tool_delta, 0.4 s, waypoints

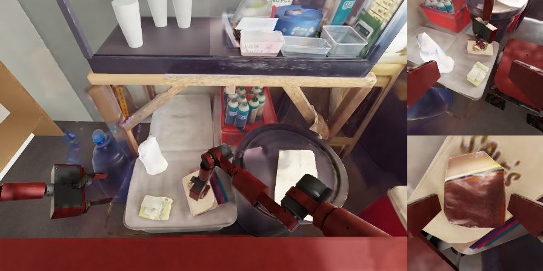R -18 891 393, -10 99 5, 46 1 89, 92. L -340 627 285, 69 64 34, 43 1 -90, 92. Base. Camera 760, 0 77 64, 100 0 0

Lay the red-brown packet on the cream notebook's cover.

R512499440500501499500 L500500500 B500500500
